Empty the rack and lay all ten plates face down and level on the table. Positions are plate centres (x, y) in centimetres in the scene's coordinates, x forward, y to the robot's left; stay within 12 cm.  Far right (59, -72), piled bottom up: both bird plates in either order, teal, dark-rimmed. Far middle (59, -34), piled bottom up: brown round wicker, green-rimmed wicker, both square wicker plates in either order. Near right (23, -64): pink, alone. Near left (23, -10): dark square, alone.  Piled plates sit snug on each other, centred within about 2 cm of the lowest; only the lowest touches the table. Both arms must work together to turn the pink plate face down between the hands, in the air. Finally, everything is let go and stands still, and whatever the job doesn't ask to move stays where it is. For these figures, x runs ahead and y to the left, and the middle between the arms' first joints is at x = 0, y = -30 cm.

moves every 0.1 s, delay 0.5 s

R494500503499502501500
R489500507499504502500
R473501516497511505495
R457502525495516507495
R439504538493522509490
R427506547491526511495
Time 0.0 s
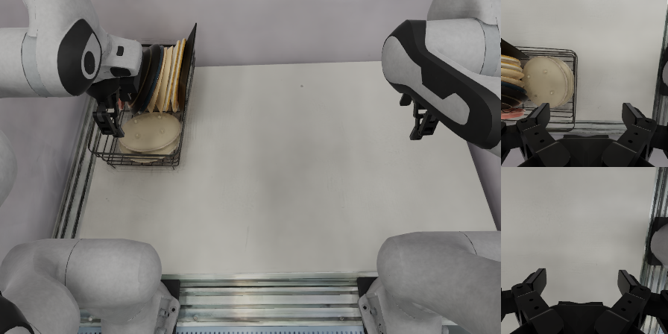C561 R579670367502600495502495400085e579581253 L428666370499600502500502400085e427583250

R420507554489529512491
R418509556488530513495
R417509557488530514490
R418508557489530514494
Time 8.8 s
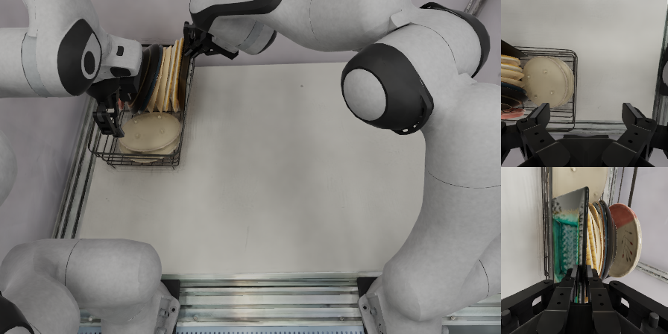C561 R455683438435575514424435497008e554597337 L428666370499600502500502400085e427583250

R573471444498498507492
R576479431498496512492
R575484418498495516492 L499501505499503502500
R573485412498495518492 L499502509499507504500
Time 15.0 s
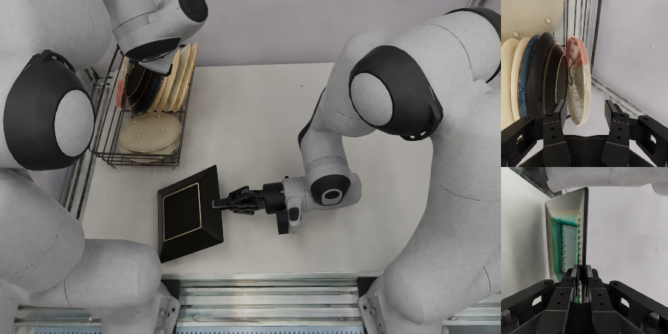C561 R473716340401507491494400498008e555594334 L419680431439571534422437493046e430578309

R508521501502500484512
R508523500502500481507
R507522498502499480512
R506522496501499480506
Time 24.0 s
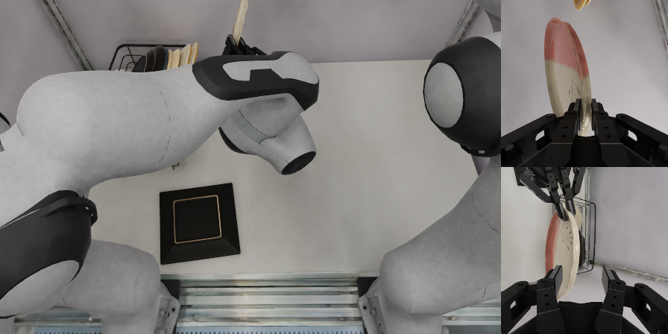C561 R504616431430571491429430503048e573580318 L487649409464502593413464467011e440576284

R511496498500500495500 L495480497506498502490
R511496498500500495500 L497486496504499501490
R510496499500500497500 L497490496
R507497499 L497494497
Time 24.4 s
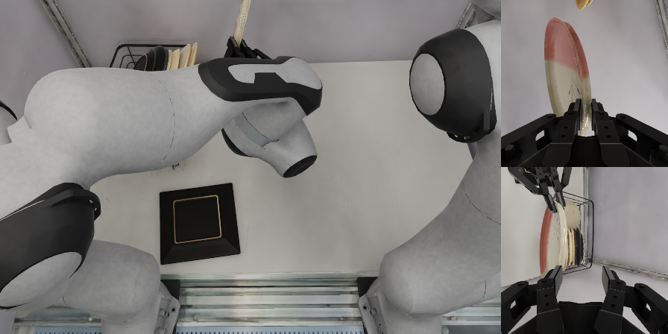C561 R502614434430571491428430503048e571583323 L487650409464501593413464466011e441576286

R506499500 L497496498
R504501500 L496497498
L496499498
L497501498
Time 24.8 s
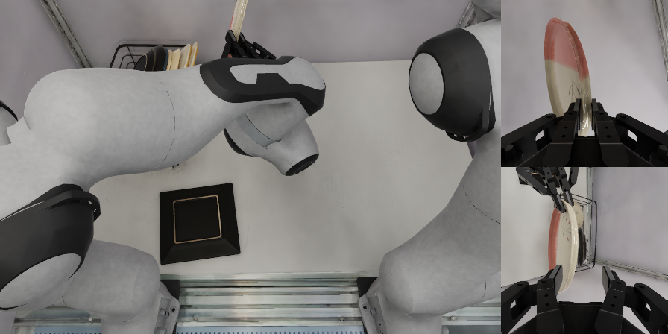C561 R504613434433573491426433503048e571583323 L487645409462496592414465463011e441576285

R498501499 L498502498
R498501499 L499503498
L500502499
hold
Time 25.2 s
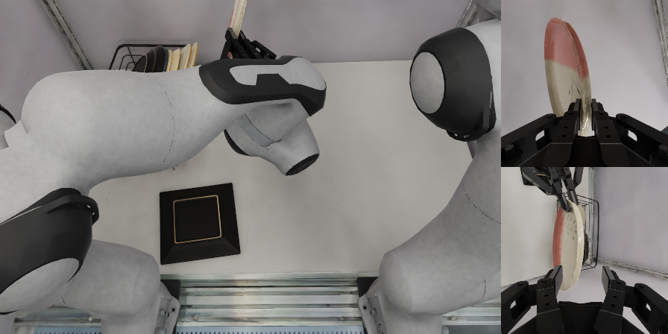C561 R506613434433574491426433503048e572583323 L487643409462495592414466462011e440576284

hold
hold
hold
hold
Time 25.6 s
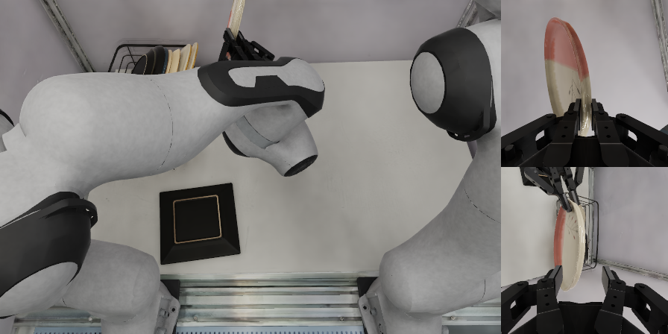C561 R505613434433574491426433503048e572583323 L486644408462494592414465462011e440576284

hold
R497504499500501499500
R494508498
R489515497501503498500
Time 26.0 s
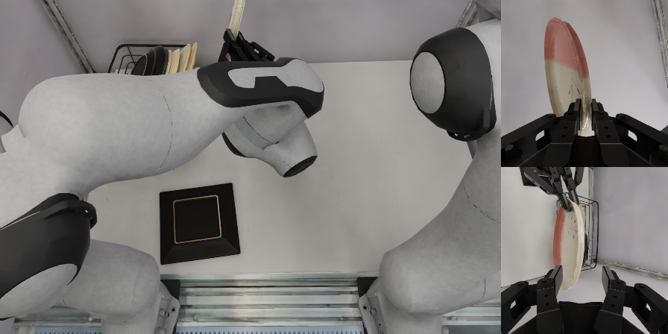C561 R505613434433574491426433503048e572583323 L486644408462495592414465463011e440576284

R484520497501505498500
R480524495501507497500
R479524491500507497500
R480523488501507497500
R483521487501507497500
R487517488501506498500
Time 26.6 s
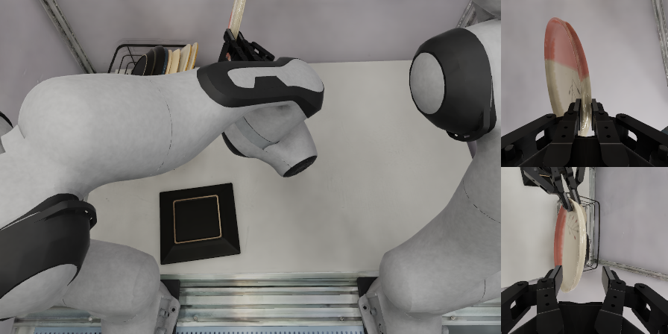C561 R504616434434574491425434504048e571583323 L486644408462495592414465463011e440576283

R490514489501505498500
R494510491501504499500
R496507493501503499500
R498503495501503499500
